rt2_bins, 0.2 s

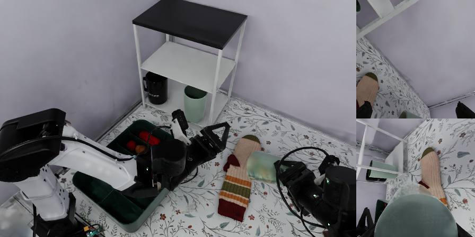R 393 -35 164, 58 66 -49, 4 -62 -79, 72. L 371 160 219, 99 -13 -2, -5 -48 88, 95. Camera -49 -8 755, 56 38 -73, 56 -83 0

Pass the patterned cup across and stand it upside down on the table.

0 127 121 121 95 127 145 173 134 149 121 166 125 134 0
